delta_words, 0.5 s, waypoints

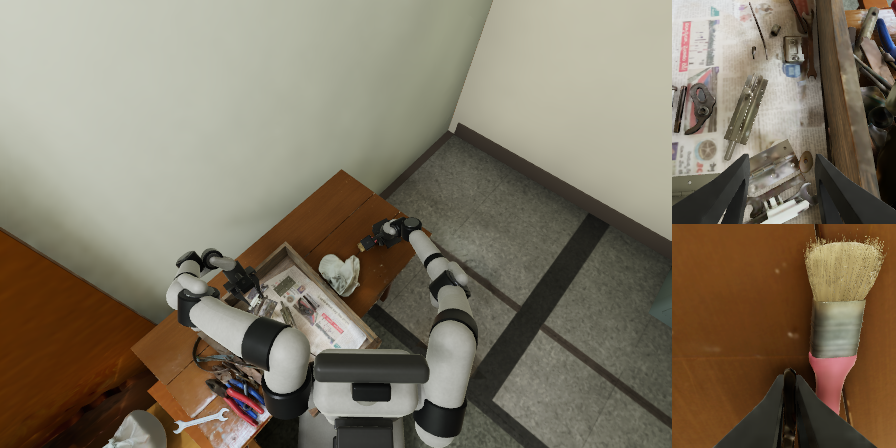R 158 1223 650, -16 98 7, -52 -15 84, 7. L -274 1098 382, 47 71 -52, -75 0 -66, 41. Camera 1244, -1 86 51, 100 1 0

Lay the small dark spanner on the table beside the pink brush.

R left 1 down 9 near 4 tipnear 1 close 7 L right 0 open 1
